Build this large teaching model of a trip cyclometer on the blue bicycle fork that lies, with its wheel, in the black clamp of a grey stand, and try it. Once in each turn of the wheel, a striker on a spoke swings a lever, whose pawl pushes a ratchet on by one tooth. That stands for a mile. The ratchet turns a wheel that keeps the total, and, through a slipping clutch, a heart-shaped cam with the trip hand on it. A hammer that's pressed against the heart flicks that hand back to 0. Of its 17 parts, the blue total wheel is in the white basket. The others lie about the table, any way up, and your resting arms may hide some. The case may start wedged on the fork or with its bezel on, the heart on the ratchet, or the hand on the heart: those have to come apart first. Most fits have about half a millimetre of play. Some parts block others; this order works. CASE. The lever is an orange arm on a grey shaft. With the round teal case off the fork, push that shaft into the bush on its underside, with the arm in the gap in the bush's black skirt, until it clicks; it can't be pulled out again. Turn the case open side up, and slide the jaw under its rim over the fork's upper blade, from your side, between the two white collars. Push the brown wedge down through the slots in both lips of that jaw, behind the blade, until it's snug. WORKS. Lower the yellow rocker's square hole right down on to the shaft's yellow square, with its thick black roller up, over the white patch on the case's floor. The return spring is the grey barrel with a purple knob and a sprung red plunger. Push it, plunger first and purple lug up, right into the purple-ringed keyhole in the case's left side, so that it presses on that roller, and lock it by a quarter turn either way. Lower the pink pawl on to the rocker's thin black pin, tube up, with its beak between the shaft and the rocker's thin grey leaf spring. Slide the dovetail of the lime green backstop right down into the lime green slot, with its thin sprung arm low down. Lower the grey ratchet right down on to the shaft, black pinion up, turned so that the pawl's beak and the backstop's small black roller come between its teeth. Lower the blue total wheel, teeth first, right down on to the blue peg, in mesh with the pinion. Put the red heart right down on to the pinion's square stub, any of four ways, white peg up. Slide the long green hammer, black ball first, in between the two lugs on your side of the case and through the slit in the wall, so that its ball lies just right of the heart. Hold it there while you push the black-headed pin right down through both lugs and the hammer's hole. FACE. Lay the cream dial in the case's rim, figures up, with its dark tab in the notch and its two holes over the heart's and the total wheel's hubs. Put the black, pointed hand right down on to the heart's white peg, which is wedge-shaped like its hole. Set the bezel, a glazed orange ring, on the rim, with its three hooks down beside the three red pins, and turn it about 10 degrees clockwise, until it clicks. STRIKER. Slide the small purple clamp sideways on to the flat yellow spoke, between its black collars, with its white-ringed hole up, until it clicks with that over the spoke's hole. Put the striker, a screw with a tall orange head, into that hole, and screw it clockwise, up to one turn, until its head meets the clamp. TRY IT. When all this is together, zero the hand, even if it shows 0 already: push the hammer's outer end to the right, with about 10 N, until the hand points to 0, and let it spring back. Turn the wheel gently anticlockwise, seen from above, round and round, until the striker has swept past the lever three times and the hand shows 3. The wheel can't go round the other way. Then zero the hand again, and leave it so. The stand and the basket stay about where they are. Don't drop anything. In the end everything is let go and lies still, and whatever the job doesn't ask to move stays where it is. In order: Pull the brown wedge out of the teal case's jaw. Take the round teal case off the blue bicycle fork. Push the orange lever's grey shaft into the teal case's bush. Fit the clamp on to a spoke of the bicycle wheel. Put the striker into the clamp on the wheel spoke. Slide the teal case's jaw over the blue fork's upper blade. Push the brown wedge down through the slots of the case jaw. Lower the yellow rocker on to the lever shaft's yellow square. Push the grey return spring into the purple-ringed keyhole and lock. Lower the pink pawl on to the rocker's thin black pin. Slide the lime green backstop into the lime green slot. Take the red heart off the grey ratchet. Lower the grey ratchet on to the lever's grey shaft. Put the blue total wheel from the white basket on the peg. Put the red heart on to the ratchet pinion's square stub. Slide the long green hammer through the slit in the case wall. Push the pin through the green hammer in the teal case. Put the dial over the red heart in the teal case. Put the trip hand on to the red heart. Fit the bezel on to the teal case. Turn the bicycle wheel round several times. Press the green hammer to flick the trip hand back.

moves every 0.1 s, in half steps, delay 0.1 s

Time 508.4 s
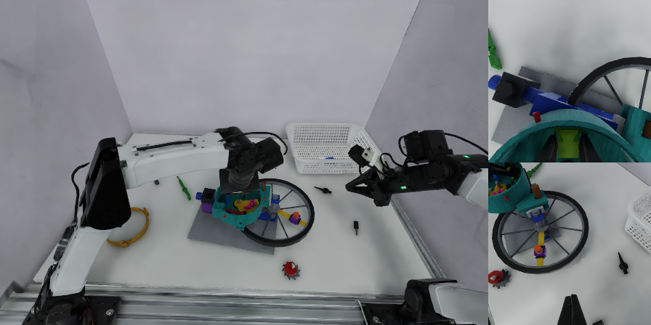C541 R571617359439567542557500582000 L497630372494587549599499514015

L500508500
L500506500
L500506500
L500506500
L500506500
L500506500
L500506500
L500504500500500500514
L500500500498500499510
L502488490498500499509
L507466481
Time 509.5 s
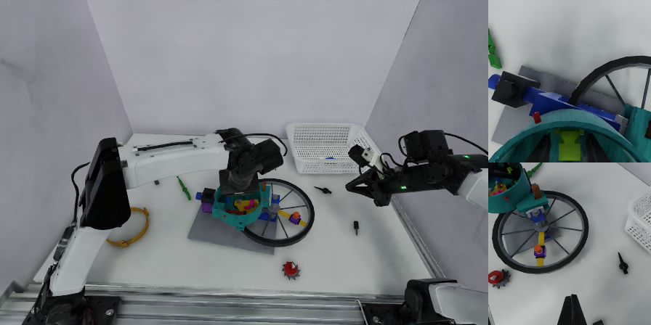C541 R571617359439567542557500582000 L496631372494587548599500514025

L508440469
L507418458
L506434462
L497462469
